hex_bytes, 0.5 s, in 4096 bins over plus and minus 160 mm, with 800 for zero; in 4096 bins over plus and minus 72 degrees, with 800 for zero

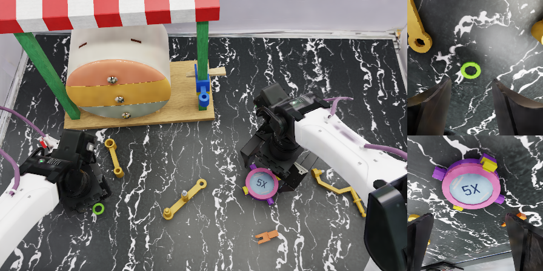R 148 785 289, 2 100 2, 77 0 -64, 89. L -255 809 233, -13 96 24, 87 -1 50, 49. Camera 853, 0 90 44, 100 0 0

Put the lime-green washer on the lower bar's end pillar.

8008008008008008000017EB8018977F480780571F
